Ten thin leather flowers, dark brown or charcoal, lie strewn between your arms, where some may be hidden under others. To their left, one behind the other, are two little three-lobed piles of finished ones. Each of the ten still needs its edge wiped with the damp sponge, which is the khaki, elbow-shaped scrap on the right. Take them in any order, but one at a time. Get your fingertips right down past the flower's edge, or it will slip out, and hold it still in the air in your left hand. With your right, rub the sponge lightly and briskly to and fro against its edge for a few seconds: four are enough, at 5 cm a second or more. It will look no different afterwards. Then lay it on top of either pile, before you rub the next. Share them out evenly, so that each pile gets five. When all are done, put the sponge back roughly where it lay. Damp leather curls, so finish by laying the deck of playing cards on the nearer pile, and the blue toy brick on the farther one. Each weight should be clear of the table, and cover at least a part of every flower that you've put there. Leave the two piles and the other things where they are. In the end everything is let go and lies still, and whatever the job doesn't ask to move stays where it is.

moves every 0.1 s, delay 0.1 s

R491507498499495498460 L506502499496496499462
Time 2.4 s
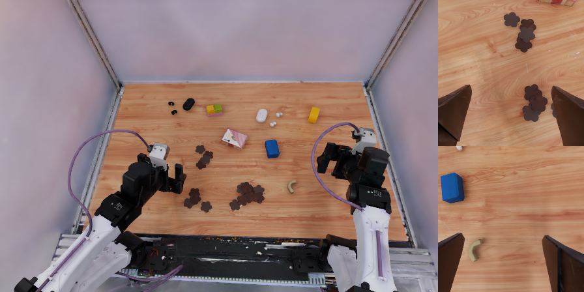C559 R581701356497552585598518493092 L452703352534546582593493465091

R482515495499490496460 L511505498491491497462
R471524492498486494460 L518507496488487496472
R464525491500483493482 L521502498488484494500
R467519494502485493486 L519494500491483493500
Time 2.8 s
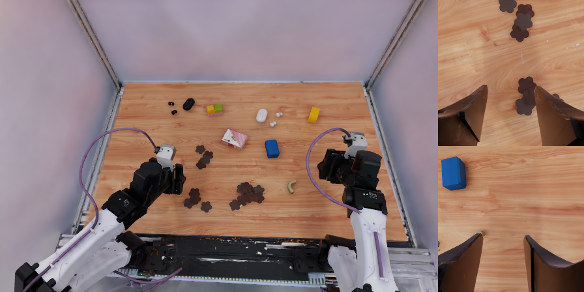C559 R575708353490556582599516501045 L456709350530556577595491469054

R470518497503486493495 L517493501492481492500
R470518499504487493500 L518493501492481492500
R470518499504487493500 L519496501492481493500
R470520499504487493500 L520498500491481493500
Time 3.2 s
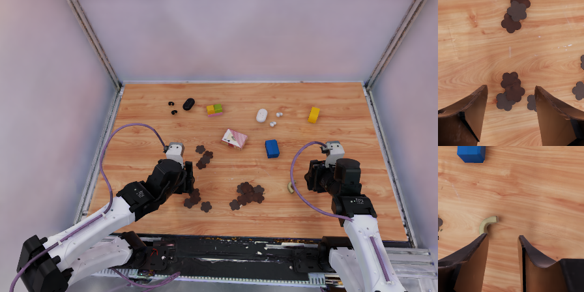C559 R564717349479560578598512517036 L462711349522564574597485483054

R471520501505487493500 L520499499490481493500
R473520502506488494500 L519498499491482493500
R480526504505486493500 L523499498489480493500
R486529507505484493500 L527502496487479493500
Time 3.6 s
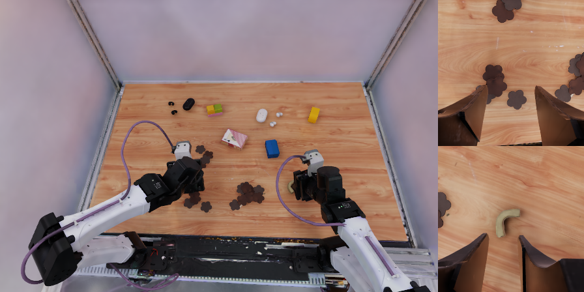C559 R555726346471562573594506532036 L469713348515572568598481499054

R493518510506488495500 L531504495485477493500
R494504511507491498500 L531506493484476493500
R493490512509494501500 L529507492483476493500
R492484513510495502500 L530507490483476493500
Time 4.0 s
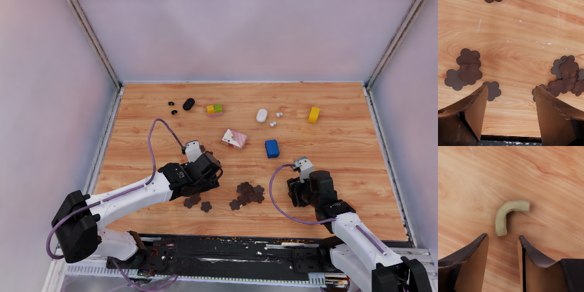C559 R554737345469567568591501541036 L479717347506581559595478521054

R494487510507496502500 L531508488482477493500
R494490507505497502500 L532509486481477493500
R495491506504498502500 L532509486480477493500
R497493504503499501500 L531509485479477493500
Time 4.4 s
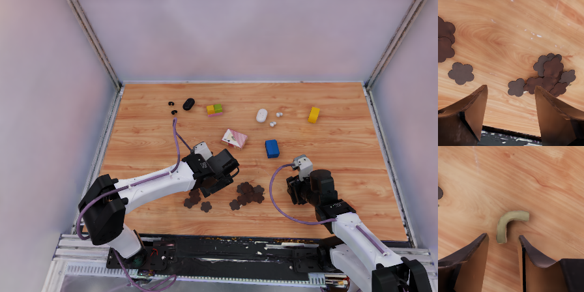C559 R553734347466563570590500544036 L490722346500590544586478546054

R498495503 L531510485479478493500
R499497502 L531511483479478493500
R500498501 L530514483479479494500
L527514484480480494500
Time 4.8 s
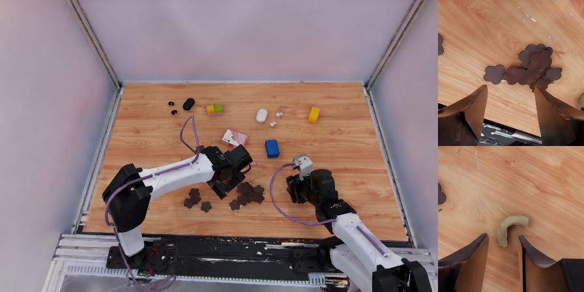C559 R552733347466561571590499544036 L499726344499596529575481564054

L519511485484484496500
L511510487485485496500
L506508490486486496500
L504508493486487496500
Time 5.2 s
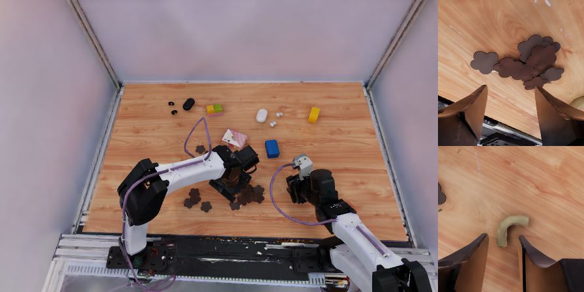C559 R552733347466561571590499544036 L505732341501599514562488578054

L503506494489490498500
L501506498492493499500
L500506499495495499500
L500506500497497500500
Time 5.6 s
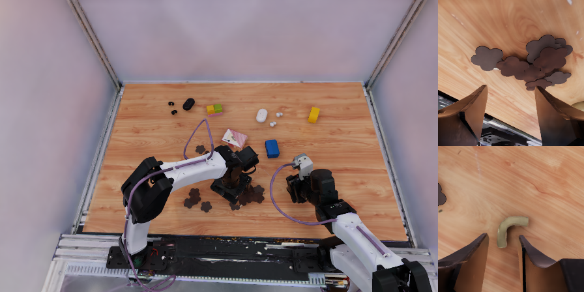C559 R552733348466561572590499544036 L506735339502600507557494582054

L499508500497497500500
R501502499 L497511500497497501500
R501502499 L495510499497498501500
L494508499497498501500
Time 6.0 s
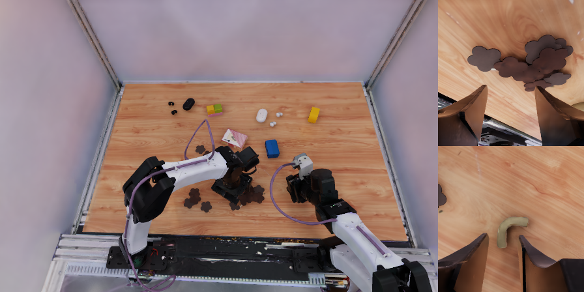C559 R552733348466561571590499544036 L507736340503600507556493582054

L494505499497498501500
L495504499498498502500
L495503498498498502500
L494503498497498502500
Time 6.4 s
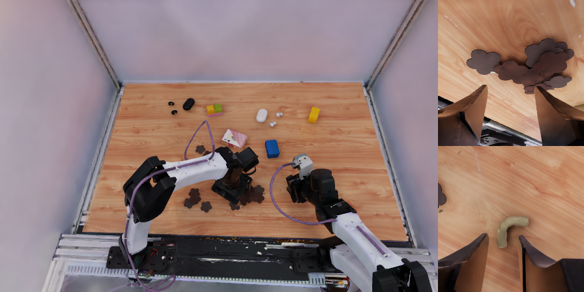C559 R552733348466561571590499544036 L507737340503600507556493583054

L494503498498498502500
L495503498498499502500
L497502498
L498501498
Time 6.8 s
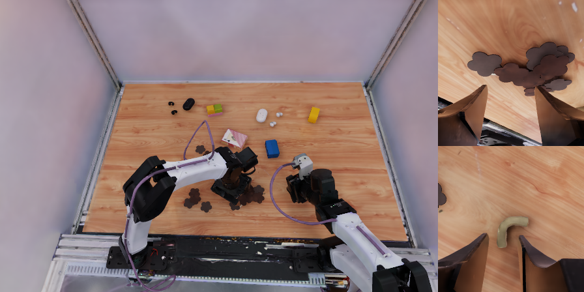C559 R552733348466561571590499544036 L506738340502600506555494583054

L498500499
L498499499
L499499499
hold
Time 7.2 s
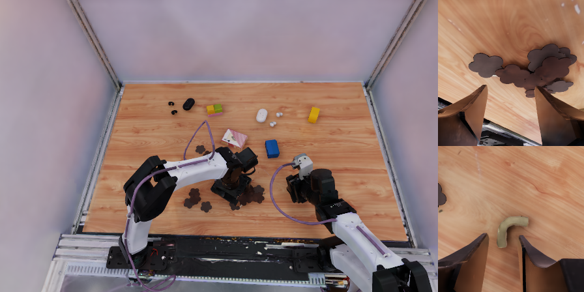C559 R552733348466561571590499544036 L506738340502600505555495583054

hold
hold
hold
L501499501
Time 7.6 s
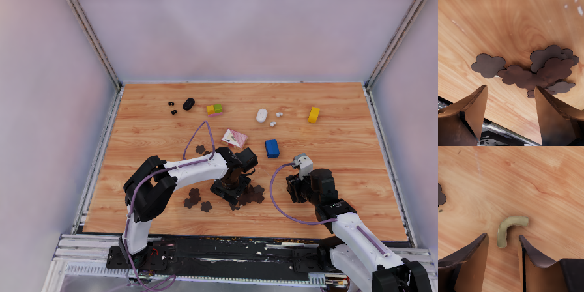C559 R552733348466561571590499544036 L505738339501600505555495584054

L501499501
L501499501
L501499501
L501499501
L501499501
L501499501
L501499501
hold
R499503500 L502503502501499498500
R498505500 L503507503502499497500
R498509500 L503510503502499497500
R497512501 L502512502
R497514500501500502500 L502510501
R497515499 L501509501
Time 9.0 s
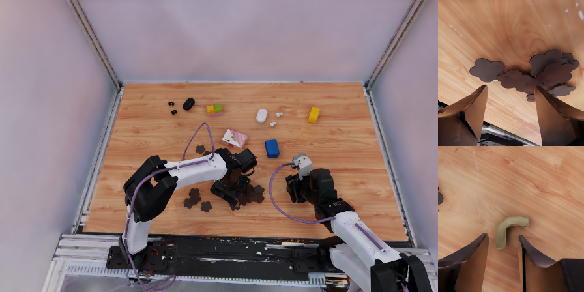C559 R552736348466563570590499544036 L506740340503600506555494584054

R497512500 L500510500
R497509502503500502500 L499510499
R498509501503500502500 L499510499
R498507501502500502500 L499510499
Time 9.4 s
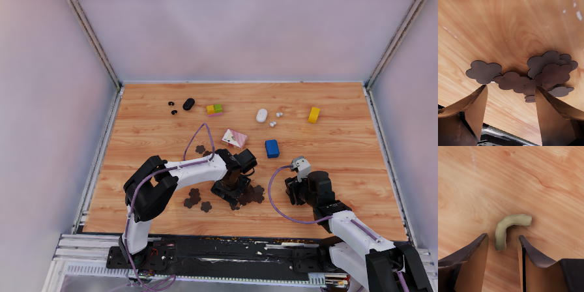C559 R552740348466563570590500544036 L506741340503600506554493584054

R498504500 L499510499
R498501500 L499510499
L498510499
R498501499 L498509498
